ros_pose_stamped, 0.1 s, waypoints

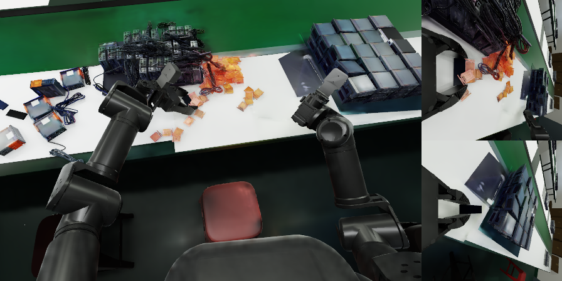R 540 -436 38, 43 -58 -69, -80 -60 0, 28. L 653 22 7, 28 -67 -69, -92 -39 0, 72. Camera 140 24 734, 42 -6 -91, -15 -99 0
right_pose: {position: {x: 0.5396, y: -0.4360, z: 0.0382}, orientation: {x: 0.822, y: -0.414, z: 0.349, w: 0.175}}
right_gripper: {position: 0.0276}
left_pose: {position: {x: 0.6529, y: 0.0225, z: 0.0074}, orientation: {x: 0.766, y: -0.509, z: 0.327, w: 0.217}}
left_gripper: {position: 0.0721}

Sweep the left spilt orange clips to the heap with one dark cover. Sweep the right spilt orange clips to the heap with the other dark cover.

right_pose: {position: {x: 0.5367, y: -0.4530, z: 0.0496}, orientation: {x: 0.822, y: -0.414, z: 0.351, w: 0.175}}
right_gripper: {position: 0.0227}
left_pose: {position: {x: 0.6583, y: 0.0035, z: 0.0045}, orientation: {x: 0.774, y: -0.498, z: 0.329, w: 0.212}}
left_gripper: {position: 0.0676}
